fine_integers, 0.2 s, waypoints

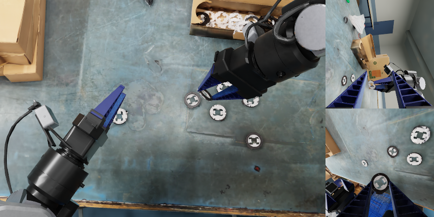R 417 -67 124, -4 57 -82, -27 -79 -55, 37. L 392 109 161, 88 -48 3, -6 -5 100, 53. Camera 152 19 862, 29 1 -96, 5 -100 1
41675,-6750,12365,-25148,3245,1571,3651,39185,10931,16096,14148,7705,8977,5333

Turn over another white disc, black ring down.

43597,-3691,14436,-23219,5209,3274,0,40193,9247,16302,14076,7702,9111,5364
